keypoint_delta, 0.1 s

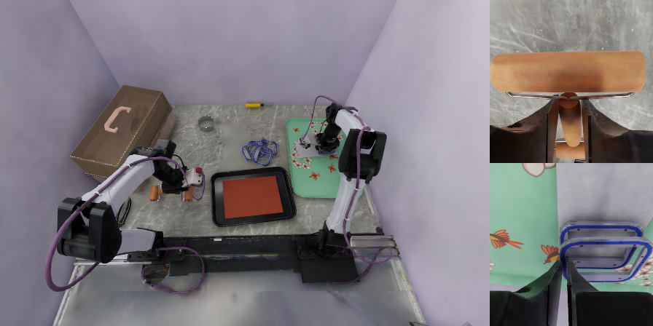R 408 816 555, 1 100 0, -18 0 98, 8. L -235 769 330, 36 93 1, 5 -1 -100, 23. Camera 862, 2 86 50, 100 -2 0

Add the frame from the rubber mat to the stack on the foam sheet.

R500508499499500508502500492 L500500500499500523501500477
